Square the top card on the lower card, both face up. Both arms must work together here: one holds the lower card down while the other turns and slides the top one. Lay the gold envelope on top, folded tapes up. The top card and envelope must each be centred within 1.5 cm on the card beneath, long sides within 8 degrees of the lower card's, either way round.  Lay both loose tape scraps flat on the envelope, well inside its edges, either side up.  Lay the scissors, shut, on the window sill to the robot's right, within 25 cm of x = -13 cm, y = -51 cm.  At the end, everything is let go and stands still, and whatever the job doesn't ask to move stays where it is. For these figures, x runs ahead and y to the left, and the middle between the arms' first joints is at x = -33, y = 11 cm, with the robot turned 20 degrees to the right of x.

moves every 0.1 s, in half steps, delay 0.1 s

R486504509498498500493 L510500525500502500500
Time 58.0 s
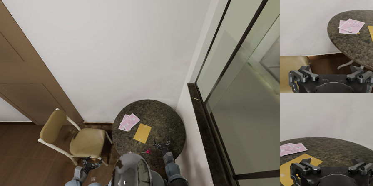C547 R540774374480526595598496521103e567752214 L407778332515560579598499481104e429742193

R469508519498496498493 L517500549498506500500
R461508527498494498486e540520544 L522498565498508502500e421522540
R459510527496494501490e550518548 L521498565500506502500e382488532
R457510528496494499485 L526502562498508500500
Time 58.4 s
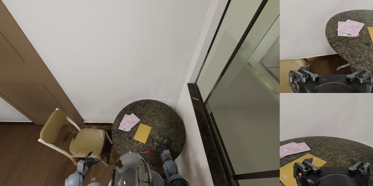C547 R534775378478528593597496524092e570755219 L410777343518560578598500478104e418744199

R455510528496494499489 L525508558496508501500
R457510530498494498484e517522549 L524508560497508503500
R459510529498494500489e522520553 L522506563497508503500e384462577
R457512528496494499485 L520504563497508503500e398468584
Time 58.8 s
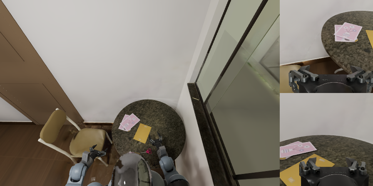C547 R526777383474530592596497529075e573760229 L415778356522562576596500473104e391737209

R457512528496496499489 L520504563498506502500
R457508528498494500485 L521502565498506502500
R457512528496494499489e512516557 L522502565498508502500e439480593
R457512530496494499485e515514560 L521502567498508502500
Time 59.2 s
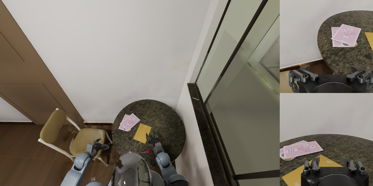C547 R517780389470533590595497532057e573764238 L421778369525563574595500468104e375733227

R455510530498494498489 L522504565498506502500
R457512528496494499484 L523502567498506502500e465484592
R457512526496494499489e499512553 L524502564498508502500e469480593
R457510526496494499484e506510556 L523502567498506502500
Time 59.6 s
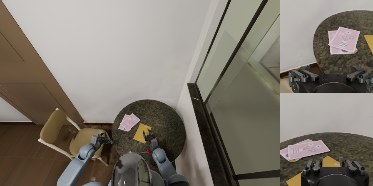C547 R508782394467536587593498537040e573767249 L427779382528564571593501462104e367731246

R456512524496494499489 L525504566498506502500
R454510522498494498484 L527504566498508502500e492488586
R451512521496494499489 L528504563498508502500e494484585
R451512521496494499486e502504557 L526502564498506502500
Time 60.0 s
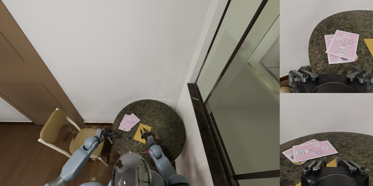C547 R498784399463539584591498541022e572769259 L433780394532566568590501457104e365729264

R451510521496494501490e509500559 L530504563498506502500
R455512520498494498485 L536506560498508502500
R453512519496494499490 L536508560498508502500
R450512515498494498500 L537510557498508502500
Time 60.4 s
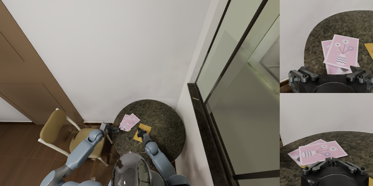C547 R489786402460541582590500545002e571770269 L441781406535567566588502452104e367728280

R450508515500494498500e504496554 L537510557498508502500
R449512511498492498500e511492559 L541510555496510501500
R454508514500492498500 L540512553497510503500
R452510513500494498500 L540512553497510503500
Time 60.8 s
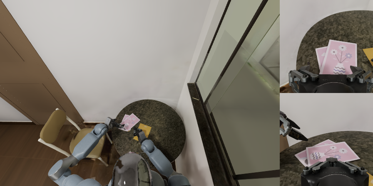C547 R478788405456543579587500549000e570770279 L450783417539568562584502445104e372727294

R446512508498494498500e494494546 L545514547497512503500
R448510507498492498500e501490553 L545516545497512503500
R453508510500492498500 L546518543497512503500e535474568
R452510506500494498500 L548518543497512503500e535466568
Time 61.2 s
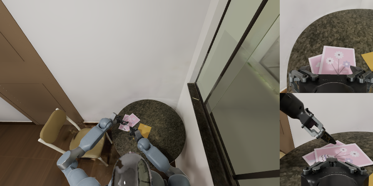C547 R468790407452544576585500553000e568769287 L461786426544571556578502437104e380726308

R445510502500492498500e490490545 L546516541497512505500
R447510503500492498500e497486552 L551518538497512505500
R452508506500494498500 L554520533497514503500
R451510503498494498500 L554520531497514503500e551476554
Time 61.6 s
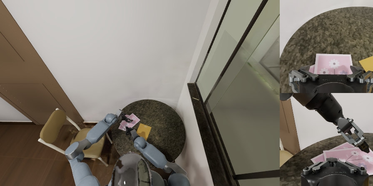C547 R457791407449545573582499558000e565767295 L473789433547573549571502430104e389721320

R449510501498494498500e487486544 L548522530497510505500e552472552
R470508503e505482542 L527512519498506502500
R479504505502496498500 L523512513498506502500
R476508503 L525516513498506502500
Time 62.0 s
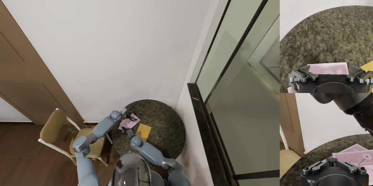C547 R449793407446546571580500560000e562765302 L482792437550575544565501424104e398718329

R472506502500496500500 L539510512498508500500
R480502500e508482535 L521508510e523480522
R486502503e513476540 L508506510500502502500e516476519
R489502505502498498500 L510506508
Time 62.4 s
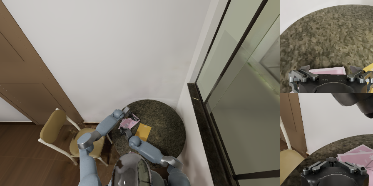C547 R444794407445546570579500562000e561763306 L488794438552575541562500422104e404716333

R488504501 L517506504500504502500
R490502502 L515506503
R488500501500498500500e506482527 L509504504498502500500
R490500500e511478532 L509502504e513484512
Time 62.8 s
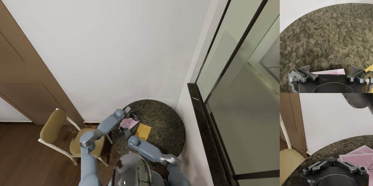C547 R442794407444546569578500563000e561761310 L491796439552576540560501420104e407715335

R495500505 L510502506500502500500e513480512
R495502503500498498500 L506502507
R494502501 L505502503
Re505488515
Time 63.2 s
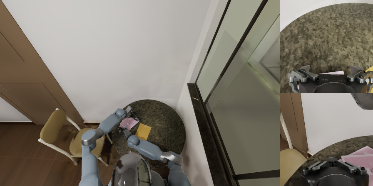C547 R440794408444547568577499564000e562759314 L493796439552576539559501419104e409712337

Re507490513
R503498503
R505500503
R502500502
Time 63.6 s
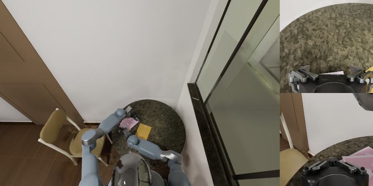C547 R440794407444547568577500564000e562757316 L493796439552576539559501419104e409713337

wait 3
R500518502 L502514498500502500500
R501534504 L501526496
R502540502 L499536494
R499536496 L497536495
R497528497 L495528497
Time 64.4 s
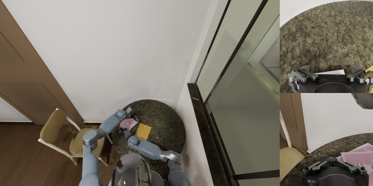C547 R441799409444546569577499564000e562758315 L494801439552576539559501419104e411714337

R497524495e500494508 L493524497
R497512497e503490512 L485514499
R500506500 L482506500498498502500e492490500
R502506500 L470502511500486502500e485492495
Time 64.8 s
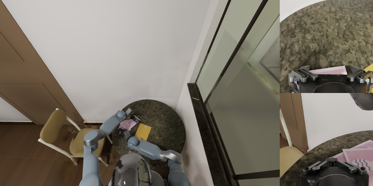C547 R440802408444546568577500564000e562757316 L492804439552576538559500419104e411716337

R502506500 L464498520500476502500
R502506500 L464502514500472500500
R502506500 L468502513500472498500
R502506500e505492511 L467504507498474498500
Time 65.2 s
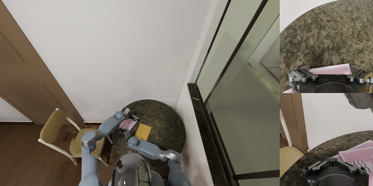C547 R440802408444546568577499564000e562757317 L485804443544576548572502431104e408716335

R502504500e505490513 L463502510500472500500
R502504500 L465502508500474500500
R502504498 L471504500498476498500e487496495
R502504498 L484500500498486498500e492488500
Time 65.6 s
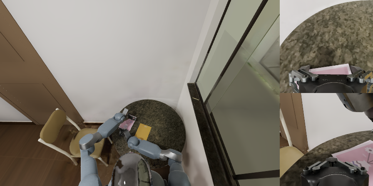C547 R440802408443546568577499564000e563756318 L477804446534576555585501447104e405719332

R502504500 L493500497
R503486497 L502496502
R505470495 L509490502
R503456495 L509468504
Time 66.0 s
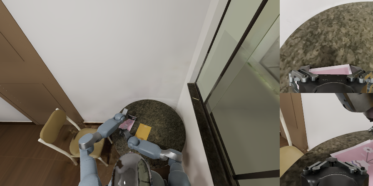C547 R441802408444548568577499564000e563755318 L476804446532576556587500450104e404717333

R495442497 L505446503e488460509
R493436497 L503438503e484454510
R495438497e514482517 L501446504
R494456499e510484516 L503476497
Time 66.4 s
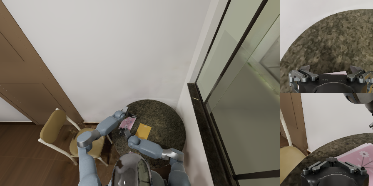C547 R442795406445548568577499563000e566754319 L477794447532576556587500451104e403712334

R492472502 L502494498
R491486498
R492486500
R492486500
R492484500
R494488501
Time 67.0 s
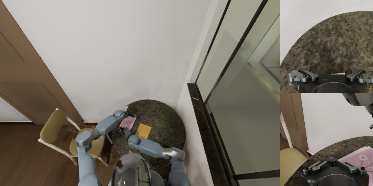C547 R442792406444548568577499564000e567753320 L478792447532576556587501450104e402711334

R496492501
R498496500
R498496500
hold
hold
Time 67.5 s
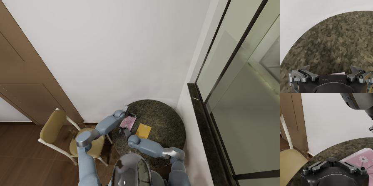C547 R442791407444547568577499564000e567752321 L478792447532576556587501450104e402710334

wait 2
R517496484490498492514 L491498477500502502490
R536490469482494482506 L480496455498502502490
R548478467479492478505 L477498442496502501485
R551478462476492477500e537442547 L484496436496504501490e452468476
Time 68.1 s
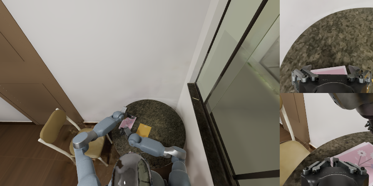C547 R446791402447559561575499566006e570749323 L474792441531577555587501450094e396709331

R552482458476492477500e547390582 L485494434498504500486e452460478
R555482463480490474500 L482490436498504502490
R556484465479490472500 L483492434497504503486
R555486463480490474500e518344572 L485494434497504503490
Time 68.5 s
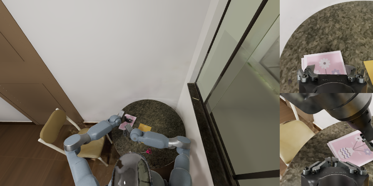C547 R457789392455578544571501571005e577729336 L469792428531579553586501449079e387704326

R559488469482492473505 L485494434498502502485e464464475
R563492468480492474505 L487496433498502502490e466458477
R558494467482488475506e487342534 L487494433498504502486
R557494471487486476500e475340524 L487494433496504501490
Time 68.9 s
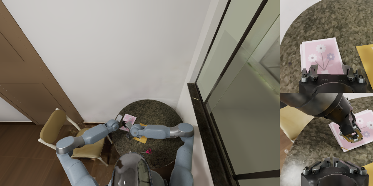C547 R468787382468591527566502575009e578700347 L465792414530581551585502448063e379699320

R550498475494482481505 L489496431496504501485
R544498478497478484500 L491496432497504503489e474470473
R543504470497476484505e472400496 L493498432497502503485e478466476
R542500476499476486500e468406493 L492494434498502502490
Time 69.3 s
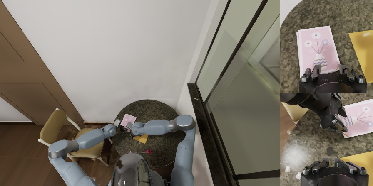C547 R477787375476596516555499584014e574676349 L461792400529583548584501446046e373695313

R541500474499476486505 L493496432498504500490
R543502474499476486500 L495498431496504501495
R540504469497474486505e469436488 L495498431e482478473
R543504470497476486500e466438487 L497498431497502503500e484476475
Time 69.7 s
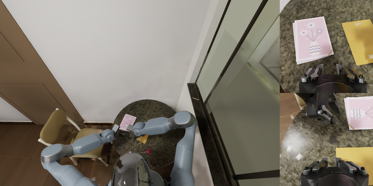C547 R484787369482598511538496592019e570661348 L459791387529584546583501445035e368692306

R543504474499476486505 L499498431497504503500
R543506470497476486500 L501496430497504503500
R540506467495476487505e469458488 L499500429
R540504469497478486500e460452486 L503500430496502501500
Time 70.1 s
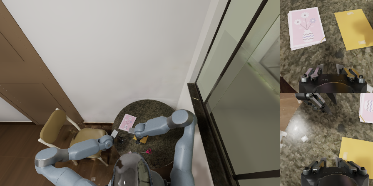C547 R492788363490599506521496598024e565652346 L458792373528586543582502443035e364690300

R543504472499478486505 L505502429496504501500e490486482
R543506470497476486500 L507502429497504503500e493484485
R542508468495476487505e458462487 L507500431497502503500
R538508469497478488500e449458483 L510500432496502501500
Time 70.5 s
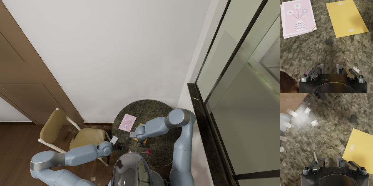C547 R500789357498600503503497600029e559645343 L458792358527588540581502442035e362688296

R528504486500488492500 L507502457
R523504485499490494500 L506502464498502500500
R523504485499488494500e478484493 L504502464
R522504481498488492500e474484491 L507504459496502501500e500490502
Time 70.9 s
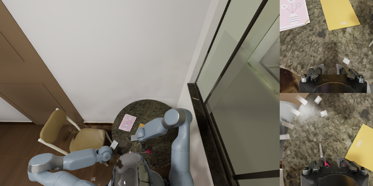C547 R505790353503600502493498600032e553640341 L459793349527588539581502441035e361688293

R516502490499492494500 L506502472e504484509
R514502491499494496505 L504498483
R515502493499494496505 L504500483
R512504491499494496500 L504500483
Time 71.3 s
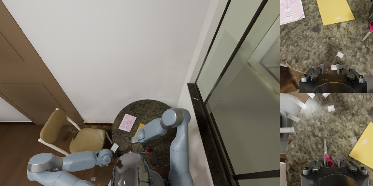C547 R508790350507600501487499599034e550639340 L460793343526589537580501440035e361687293

R509502496500494498500 L503500485
R509502496500494498500 L501500487498500502500e505486511
R509502496 L502502489e507484515
R509502494499496496500 L503498493
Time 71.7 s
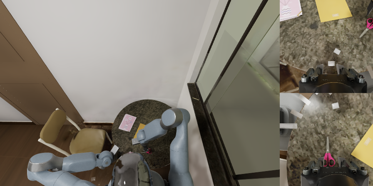C547 R510791349508600501483500599036e549638340 L460793340526590536580501440035e361686293

R509502494 L502500491
R505500497 L503498495
R504500501
R503500503 Le503490505
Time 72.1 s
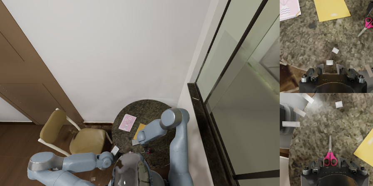C547 R511791348510600501481501598036e548638340 L461793338526590536580501440035e361685294

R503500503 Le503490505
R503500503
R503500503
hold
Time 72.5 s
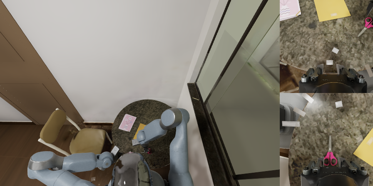C547 R511791348510600501481501598036e548638340 L461793338526590536580501440035e362684295

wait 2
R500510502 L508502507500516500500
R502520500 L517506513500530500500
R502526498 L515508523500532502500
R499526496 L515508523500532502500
